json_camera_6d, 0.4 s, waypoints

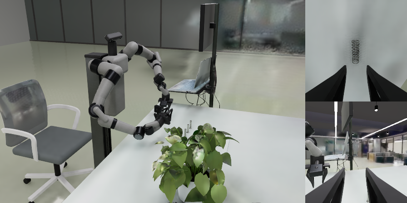R 103 51 1745, 55 -64 53, 79 21 -57, 34. L 95 71 2048, 0 94 35, -98 -6 18, 33. Camera 828, 0 -94 -34
{"right": {"position": [0.103, 0.051, 1.745], "rotation": [-0.258, -0.738, -0.624, 0.794, 0.206, -0.571], "gripper": 0.034}, "left": {"position": [0.095, 0.071, 2.048], "rotation": [-0.189, 0.340, -0.921, -0.982, -0.062, 0.179], "gripper": 0.033}}

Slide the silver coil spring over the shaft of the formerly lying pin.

{"right": {"position": [0.103, 0.051, 1.745], "rotation": [-0.258, -0.737, -0.625, 0.793, 0.208, -0.572], "gripper": 0.034}, "left": {"position": [0.097, 0.116, 2.065], "rotation": [-0.189, 0.338, -0.922, -0.982, -0.063, 0.178], "gripper": 0.034}}
